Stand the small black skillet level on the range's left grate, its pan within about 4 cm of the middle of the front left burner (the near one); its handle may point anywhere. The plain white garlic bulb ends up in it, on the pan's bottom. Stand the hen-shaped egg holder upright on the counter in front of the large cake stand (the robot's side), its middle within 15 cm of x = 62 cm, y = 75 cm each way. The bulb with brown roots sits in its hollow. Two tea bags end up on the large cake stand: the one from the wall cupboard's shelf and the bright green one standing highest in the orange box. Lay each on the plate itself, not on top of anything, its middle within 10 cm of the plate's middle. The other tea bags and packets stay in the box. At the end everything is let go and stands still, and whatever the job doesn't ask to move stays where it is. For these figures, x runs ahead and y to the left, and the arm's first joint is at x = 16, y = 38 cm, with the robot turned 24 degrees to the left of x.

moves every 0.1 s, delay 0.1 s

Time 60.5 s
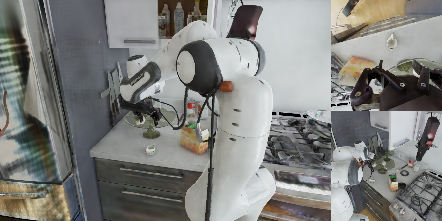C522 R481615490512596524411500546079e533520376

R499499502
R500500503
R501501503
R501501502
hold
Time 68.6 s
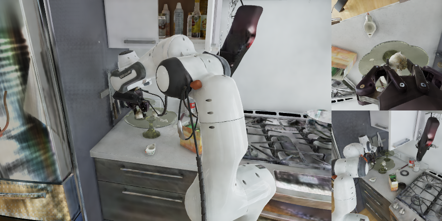C522 R468614517512597523411500546048e521531399

hold
R509502488
R517502476
R525503464
R530502454
R533501449
R535502447
R532514451
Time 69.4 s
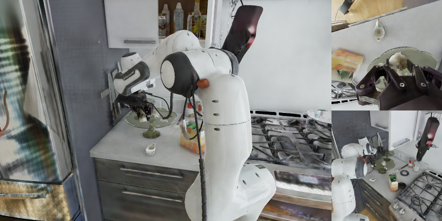C522 R474616507514597521411502546048e525527392

R529526456
R524533462
R518541472
R512545481503501501490
R508546488503501501490
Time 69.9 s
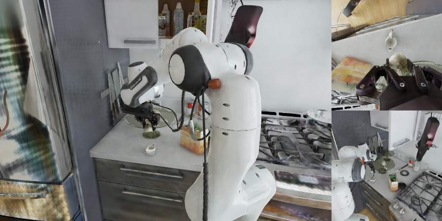C522 R482628495512597520411502546048e529523385

R506547493503501500490
R506548497504501500490
R505540499504500500490
R504530499504500500490
R504518499503500500490
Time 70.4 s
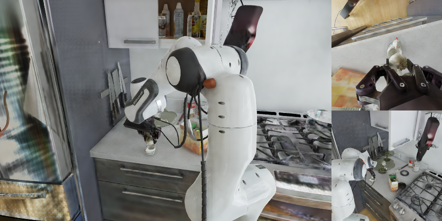C522 R482642494512597520411501546048e528524388

R503510499504501500490
R503504499504501500520
R504502499504500499520
R504502498503500499520
R504502498503500500513
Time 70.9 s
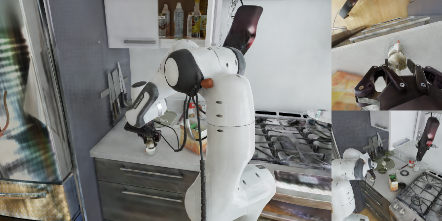C522 R483646494512597520411501546059e527525390

R503502498503500500500
R503502498503500500500
R503502497
R502501496
R501499496
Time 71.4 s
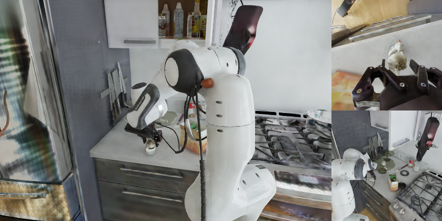C522 R483647494512597522411500546069e527525390

R500497497
R500496498
R500496498
R501479499
R501461499
